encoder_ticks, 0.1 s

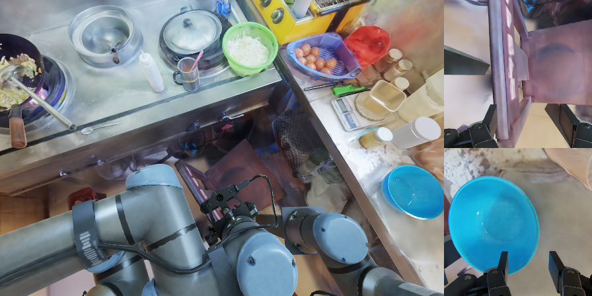R joints -155 -93 -103 -87 99 -57, 99 -742 220, 4 27 -96, -16 -95 -27, 44. L joints -156 -69 -128 -75 104 -98, 59 -9 198, 20 13 -97, 50 -86 -1, 65. Camera 68 12 765, 32 -2 -95, -3 -100 2
282,985,881,1053,3175,1397,44,268,1266,587,1193,3229,937,65

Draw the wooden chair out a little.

282,985,881,1053,3175,1397,44,158,1228,573,1206,3227,810,64
